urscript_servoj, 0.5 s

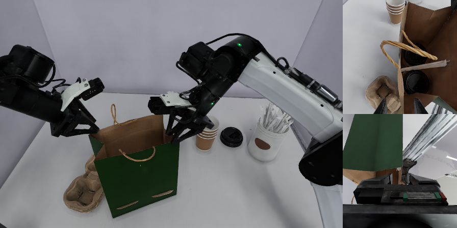R joints 49 122 139 -88 -35 -58, 216 5 287, -27 57 -77, -91 -42 2, 26. L joints -24 69 76 -61 27 27, 240 208 292, 29 -62 -72, -88 -47 4, 31. Camera -149 14 676, 75 -1 -66, 2 -100 3
servoj([0.8596, 2.1283, 2.4214, -1.5333, -0.6127, -1.0191]) # right
rq_move(182) # right
servoj([-0.4204, 1.2089, 1.3306, -1.0560, 0.4655, 0.4771]) # left
rq_move(168) # left

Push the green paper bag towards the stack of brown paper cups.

servoj([0.9069, 2.0810, 2.2566, -1.3710, -0.5888, -0.9546]) # right
rq_move(180) # right
servoj([-0.4821, 1.2482, 1.2587, -0.9151, 0.4185, 0.4155]) # left
rq_move(167) # left
